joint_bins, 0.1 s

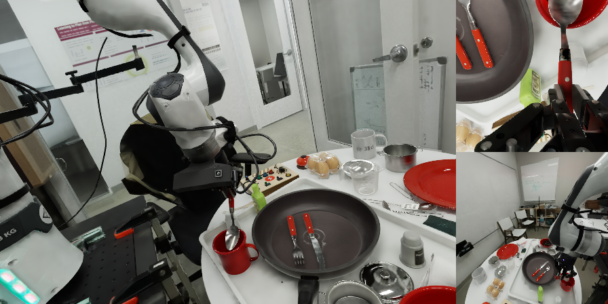R joints 34 30 -17 -142 117 160 -145, 409 93 177, 23 27 -94, -77 63 -1, 16. Camera 240 -477 510, 31 89 -35, 87 -41 -28

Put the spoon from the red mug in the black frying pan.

130 119 128 124 90 136 167 0
